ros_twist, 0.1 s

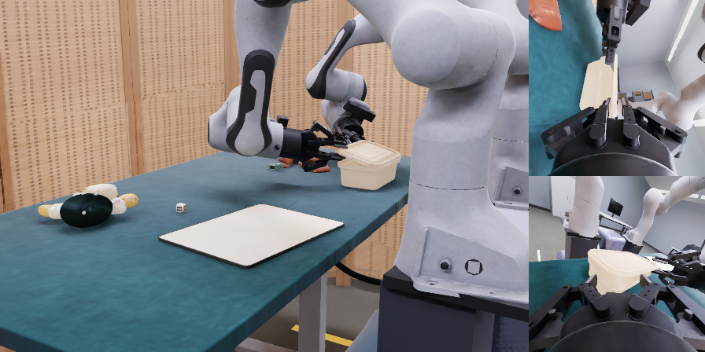R 389 -306 63, -67 67 -32, 55 73 40, 85. L 395 -169 91, -70 -70 -17, -25 1 97, 21. Camera -232 1062 340, 56 -80 -22, -82 -57 0

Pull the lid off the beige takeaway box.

right_twist: {linear: {x: 0.000, y: 0.000, z: 0.000}, angular: {x: 0.00, y: 0.00, z: 0.00}}
right_gripper: {position: 0.085}
left_twist: {linear: {x: 0.008, y: 0.004, z: -0.004}, angular: {x: 0.00, y: 0.00, z: 0.00}}
left_gripper: {position: 0.000}
